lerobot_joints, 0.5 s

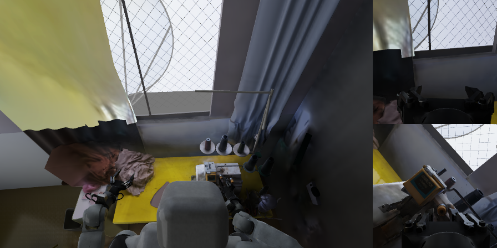R joints 66 -16 -146 138 16 -21 30, 420 -227 269, 92 20 -35, 40 -61 69, 32. L joints 99 -58 -73 -134 -42 34 20, 414 345 370, 94 -22 -26, -23 -97 0, 89. Camera -85 -34 1349, 67 2 -74, 1 -100 -2
{"right_j1.pos": 66.1, "right_j2.pos": -16.2, "right_j3.pos": -146.3, "right_j4.pos": 138.4, "right_j5.pos": 16.3, "right_j6.pos": -21.5, "right_j7.pos": 30.2, "right_grip.pos": 36, "left_j1.pos": 99.2, "left_j2.pos": -57.6, "left_j3.pos": -73.4, "left_j4.pos": -134.1, "left_j5.pos": -42.0, "left_j6.pos": 34.4, "left_j7.pos": 19.7, "left_grip.pos": 100}

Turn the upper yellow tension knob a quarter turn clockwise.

{"right_j1.pos": 68.5, "right_j2.pos": -16.2, "right_j3.pos": -148.5, "right_j4.pos": 138.1, "right_j5.pos": 16.3, "right_j6.pos": -21.8, "right_j7.pos": 30.7, "right_grip.pos": 35, "left_j1.pos": 99.2, "left_j2.pos": -57.6, "left_j3.pos": -73.4, "left_j4.pos": -134.1, "left_j5.pos": -42.0, "left_j6.pos": 34.4, "left_j7.pos": 19.7, "left_grip.pos": 100}
